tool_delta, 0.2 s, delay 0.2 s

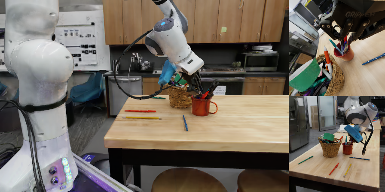R 234 193 753, 50 77 39, -30 58 -76, 27. Camera 306, -1 26 96, 100 2 0

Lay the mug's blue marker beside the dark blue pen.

R499500498501500501473
